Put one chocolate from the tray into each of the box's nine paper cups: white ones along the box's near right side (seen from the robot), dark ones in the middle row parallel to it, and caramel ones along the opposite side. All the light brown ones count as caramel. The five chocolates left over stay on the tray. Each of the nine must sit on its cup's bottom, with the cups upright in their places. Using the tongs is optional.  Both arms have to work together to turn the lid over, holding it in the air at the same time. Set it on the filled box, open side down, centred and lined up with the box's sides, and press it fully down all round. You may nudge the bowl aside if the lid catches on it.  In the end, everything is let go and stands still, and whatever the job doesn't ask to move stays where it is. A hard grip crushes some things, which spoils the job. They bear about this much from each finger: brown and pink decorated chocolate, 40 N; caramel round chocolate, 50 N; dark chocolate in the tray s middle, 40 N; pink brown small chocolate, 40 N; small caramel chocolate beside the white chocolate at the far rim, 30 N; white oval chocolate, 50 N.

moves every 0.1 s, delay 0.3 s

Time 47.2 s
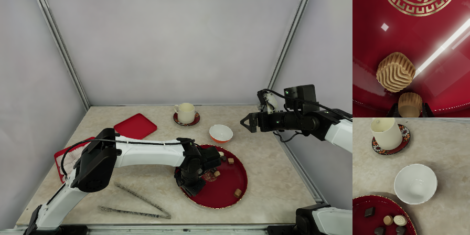C540 R567606376466559573594514532091 L506661330502600507570504429023

L472443502499494501500
L461445507500490501500
L445451515500484499500
L432460520501480499500
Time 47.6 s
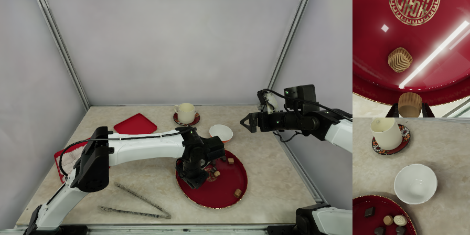C540 R567606376466559573594514532091 L507650331502600507570504429023

L422473523501476499500
L422481527502473497500
L425486529503472496500
L427488531504472495500
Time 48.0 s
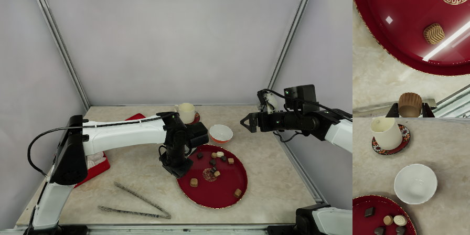C540 R567606376466559573594514532091 L490640334497600505579505438023

L428488531505473495500
L427490531505473496500
L426490530504474497500
L425491530504474497500
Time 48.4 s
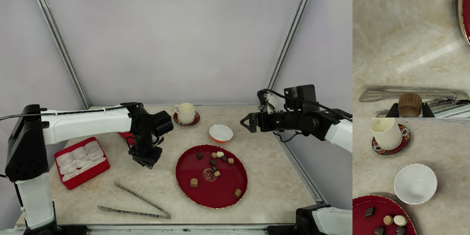C540 R567606376466559573594514532091 L464638342495600504592506462023

L424492529504475498500
L423493527504476499500
L424493527503477499500
L424493527503478499500
